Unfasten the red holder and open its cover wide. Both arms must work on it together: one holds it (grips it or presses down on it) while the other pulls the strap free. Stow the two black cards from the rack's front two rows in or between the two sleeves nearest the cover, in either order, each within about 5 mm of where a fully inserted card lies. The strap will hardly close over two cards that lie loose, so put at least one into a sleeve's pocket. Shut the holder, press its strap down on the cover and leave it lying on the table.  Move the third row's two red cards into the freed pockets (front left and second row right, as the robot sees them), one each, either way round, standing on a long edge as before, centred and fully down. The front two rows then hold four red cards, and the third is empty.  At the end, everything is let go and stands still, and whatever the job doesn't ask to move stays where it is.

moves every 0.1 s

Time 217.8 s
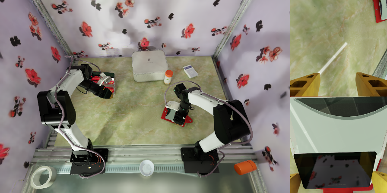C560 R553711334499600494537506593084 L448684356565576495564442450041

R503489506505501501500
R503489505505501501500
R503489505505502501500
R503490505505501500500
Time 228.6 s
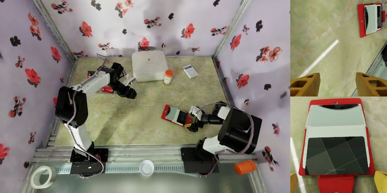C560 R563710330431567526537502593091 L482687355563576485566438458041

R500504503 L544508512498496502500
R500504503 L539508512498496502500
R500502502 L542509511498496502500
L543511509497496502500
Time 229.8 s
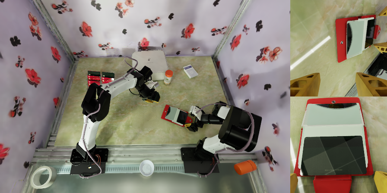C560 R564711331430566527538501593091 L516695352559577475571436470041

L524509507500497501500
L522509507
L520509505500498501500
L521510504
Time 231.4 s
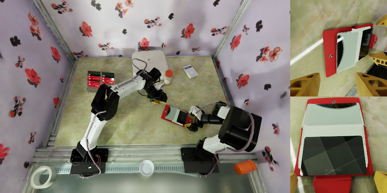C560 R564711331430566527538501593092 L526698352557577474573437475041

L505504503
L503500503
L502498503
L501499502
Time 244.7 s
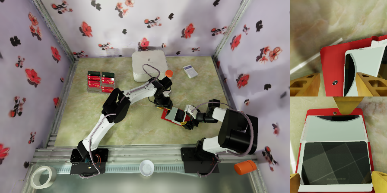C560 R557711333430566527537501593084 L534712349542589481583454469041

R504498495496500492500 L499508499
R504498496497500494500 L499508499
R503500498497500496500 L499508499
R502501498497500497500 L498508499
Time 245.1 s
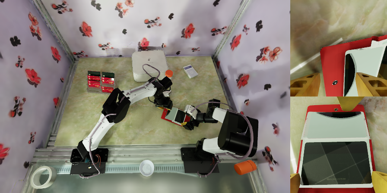C560 R558711333432568527537500593084 L534712349542589481583454469041

R502502498497500497500 L498508499
R502504499497500497500 L499508499
R502504498497500497500 L499508499
R502503498497500497500 L499508499
R502503498497500497500 L498508499
R502503499497500497500 L499508499
R502503499497500497500 L499508499
R502503498497500497500 L499508499
R502503498497500497500 L499508499
R502503498497500497500 L499508499
R502503499497500497500 L499506499500500501494
R502503499497500497500 L499503498500500501494
R502503499497500497500 L499503498500500501488
R502503499497500497500 L499502497499500501488
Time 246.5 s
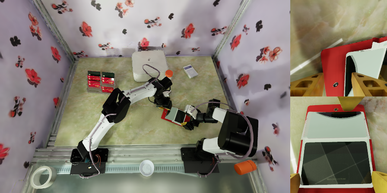C560 R558711333432568527537500593084 L534712350542589481583454469029

R502503499497500497500 L498501497499500501490
R502503499498500497500 L500500497499500501495
R502503499497500497500 L502496496498501499500
R502503499497500497500 L503493495498501497500
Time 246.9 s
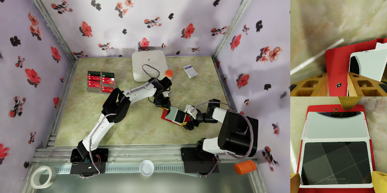C560 R558711333432568527537500593084 L533713350542589482583455469022

R502503499497500497500 L504490495497501495504
R502503498497500497500 L505487494496501492500
R502503499497500497500 L506482494494501489507
R502503499497500497500 L506479494494501487505
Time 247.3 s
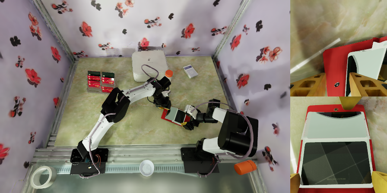C560 R558711333432568527537500593084 L534712350545587480582451470027

R502503498497500497500 L507473493492501483507
R502503498497500497500 L508468493491501479505
R502503499497500497500 L508469493493501483500
R502503499497500497500 L507471493496502488500
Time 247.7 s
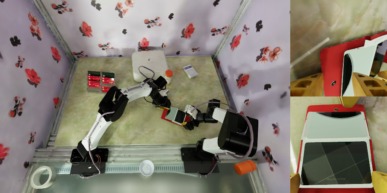C560 R558711333432568527537500593084 L534712350556579474575438475033

R502503499497500497500 L507471494498502491500
R502503499497500497500 L507472494499502492500
R502503499497500497500 L507472494499502493500
R502503499497500497500 L507472494499502493500
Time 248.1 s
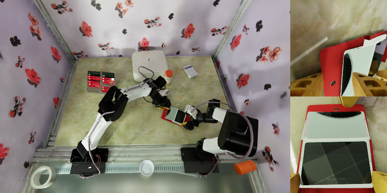C560 R558711333432568527537500593084 L534711349557577474574437476033

R502503499498500497500 L507472495500502493500
R502503499498500497500 L506475495500502494500
R502503499497500497500 L505481496500502496500
R502503499497500497500 L502493498
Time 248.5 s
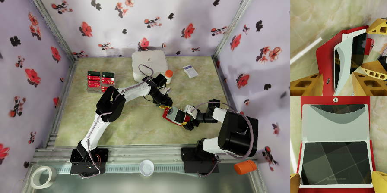C560 R558711333432568527537500593084 L536704348562573472569432475033

R502503499497500497500 L499503501
R502503499497500497500 L498505503
R502503499498500497500 L498505503
R502503499498500497500 L498505503
R502503499497500497500 L498504504
R502503499497500497500 L498504504
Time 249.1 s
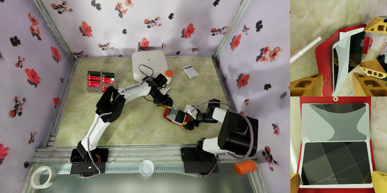C560 R558711333432568527537500593084 L536703347562573471568432475033

R502503499497500497500 L498505504
R502503499497500497500 L498506503
R502503499497500497500 L499506503
R502503499498500497500 L499506502
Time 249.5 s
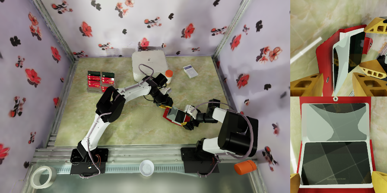C560 R558711333432568527537500593084 L536703348562573472569432475033

R502503499497500497500 L499506501
R502503499497500497500 L499506500
R502503499497500497500 L499506500
R502503499497500497500 L500505500
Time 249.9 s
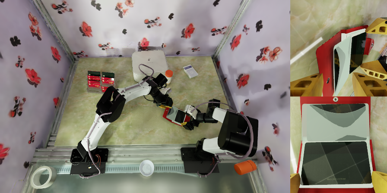C560 R558711333432568527537500593084 L536704348561574472570433475033

R502503499497500497500 L500503500
R502503499498500497500
R502503499498500497500
R502503499497500497500
R502503499497500497500 L504493498499500495500
R502503499497500497500 L508487497497500490500
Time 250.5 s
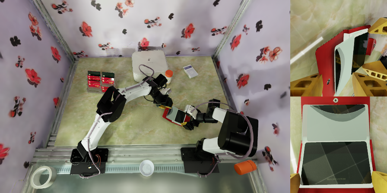C560 R558711333432568527537500593084 L536704348561574472569433474033

R502503499497500497500 L512483494495500487500
R502503499497500497500 L515479491494500486500
R502503499497500497500 L518476490493499486500
R502503499498500497500 L520473490494499486500
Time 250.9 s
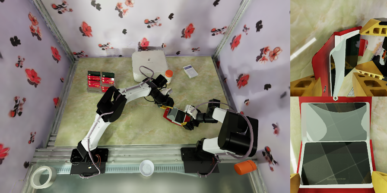C560 R558711333432568527537500593084 L539704347566568470565427477033

R502503499497500497500 L515476492495499488500
R502503499497500497500 L516477490496500489500
R502503499497500497500 L517479488496501489500
R502503499497500497500 L517479488496501489500
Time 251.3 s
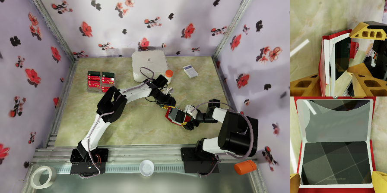C560 R558711333432568527537500593084 L543702347572562469559422481033

R502503499498500497500 L514482488497501490500
R502503499498500497500 L512485489497501491500
R502503499497500497500 L511487489497501491500
R502503499497500496500 L513486490496501491500
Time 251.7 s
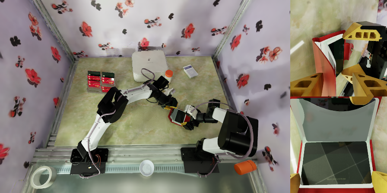C560 R558711333432568527537500593084 L545701346575558468556419482033

R502503499497500496500 L513488489496501491500
R502503499498500497500 L511488490497502492500
R502503499498500497500 L508490490497502493500
R502503499498500497500 L505492491497502495500
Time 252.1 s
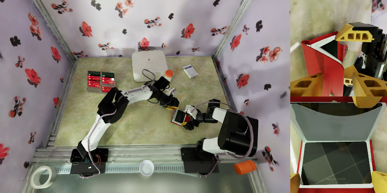C560 R558711333432568527537500593084 L548700345577555468552417482033

R502503499498500497500 L504493492497501496500
R502503499498500497500 L503494492497501496500
R502503499497500497500 L503494492497502496500
R502503499497500497500 L502494492498502497500
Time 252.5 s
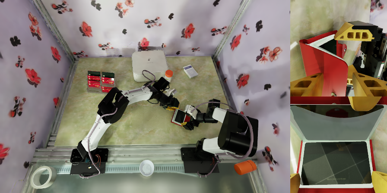C560 R558711333432568527537500593084 L548700344578553467551415484033

R502503499498500497500 L502492495499501497500
R502503499498500497500 L501494496
R502503499497500497500 L500494497
R502503499497500496500 L500494498
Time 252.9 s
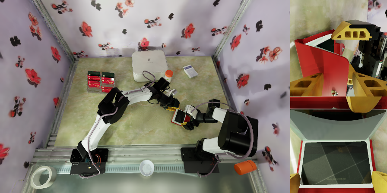C560 R558711333432568527537500593084 L549700344579551466549414484033

R502503499497500496500 L500494498
R502503499498500497500 L500494498
R502503499498500497500 L500495498
R502503499498500497500 L500495499
R502503499498500497500 L500496499
R502503499498500497500 L500496499
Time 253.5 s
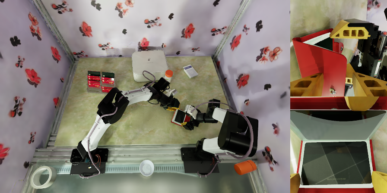C560 R558711333432568527537500593084 L549699343579551466549414484033

R502503499498500497500 L500497500
R502503499498500497500
R502503499497500497500
R502503499497500496500
R502503499497500496500
R502503499498500497500
R502503499498500497500
R502503499498500497500
R502503499498500497500 L502501500501500502500
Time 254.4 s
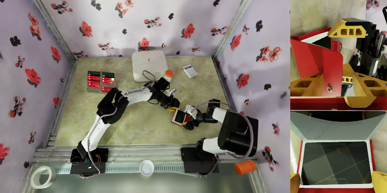C560 R558711333432568527537500593084 L549699343579551466549414484033

R502503499498500497500 L505502499502500504500
R502503499498500497500 L506501499502500505500
R502503499497500497500 L509502499504500505505
R502503499497500497500 L511504499505500506505
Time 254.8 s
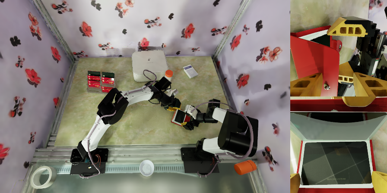C560 R558711333432568527537500593084 L549698342577554466552416485036

R502503499498500496500 L511506500505500505500
R502503499498500497500 L509508500504501503500
R502503499498500497500 L506512502503501502500
R502503499498500497500 L504514503
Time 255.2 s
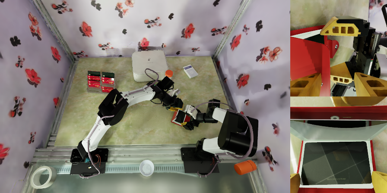C560 R558711333432568527537500593084 L551695341575557467554418482038

R502503499498500497500 L503515504
R502503499498500497500 L503515504
R502503499498500496500 L502516505
R502503499498500496500 L501515504
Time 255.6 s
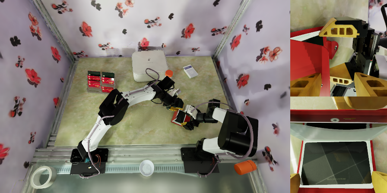C560 R558711333432568527537500593084 L552696341575557467554418481038

R502503499498500497500 L500514503
R502503499498500497500 L499512503
R502503499498500497500 L500508502
R502503499498500497500 L500504502
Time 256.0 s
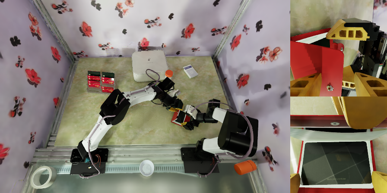C560 R558711333432568527537500593084 L552699341574558467555419481038

R502503499498500497500
R502503499498500497500
R502503499498500497500
R502503499498500497500
R502503499498500496500
R502503499498500496500
R502503499498500497500
R502503499498500497500
R502503499498500497500
R502503499498500497500
R502503499498500497500
R501501499498500497514
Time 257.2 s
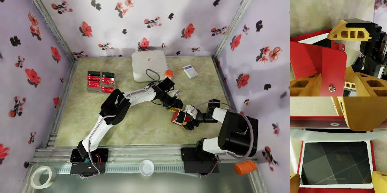C560 R558711333432568527537500593085 L552699341574559467556419481038

R500500500498500497509
R501500500497500496507
R501500499497500497500
R501500499497500497500
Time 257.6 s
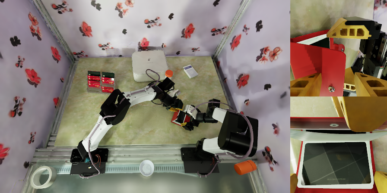C560 R558711333432568527537500593091 L552699342574559468555419480038

R500500499497500497500
R503498498497500497500
R506497497497500497500
R509494496498500497500
R511493494498500497500
R515489494498500497500
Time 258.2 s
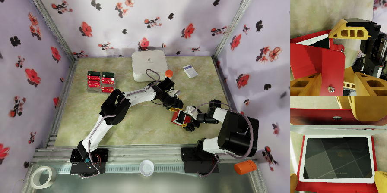C560 R559712332433569526536500593092 L552699342574558468555419480038

R516485494498500498500
R515479497
R514476498
R508479499
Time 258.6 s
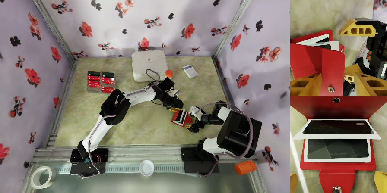C560 R565710329435572525537501593092 L552699342574558468555419480038

R502482500
R499485502
R499485504
R500485506
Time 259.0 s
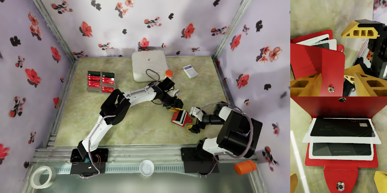C560 R565710328435572523535502594092 L552699342574558468555419480038

R500485507
R500487506
R499491503
R498495501
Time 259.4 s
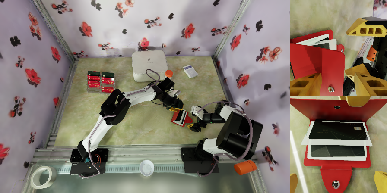C560 R566707329435572524535501594092 L552699342574558468555419480038

R498497501
R499497502
R500498503
R500499502
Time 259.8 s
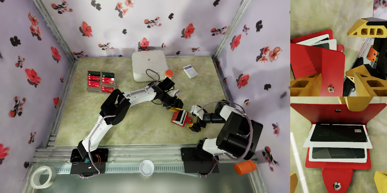C560 R565706329434571524535501594092 L552699342574558468555419480038

hold
hold
hold
R496500503500501502494
R492500505501502503494
